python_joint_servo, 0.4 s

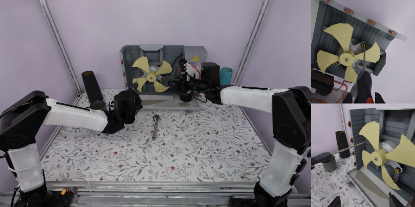R joints 25 102 74 17 -26 -3, 455 -97 281, 61 77 -18, 78 -62 -2, 60. L joints -52 107 64 40 -54 -117, 406 97 250, 100 4 -2, 1 41 91, 29. Camera -176 -38 661, 77 4 -64, 4 -100 -1
right.servo_j([0.444, 1.786, 1.287, 0.300, -0.449, -0.061])
right.gripper.move(0.060)
left.servo_j([-0.902, 1.875, 1.112, 0.697, -0.947, -2.045])
left.gripper.move(0.029)

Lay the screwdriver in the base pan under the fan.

right.servo_j([0.519, 1.756, 1.238, 0.256, -0.329, 0.193])
left.servo_j([-0.992, 1.871, 1.013, 0.786, -1.034, -1.969])
left.gripper.move(0.000)
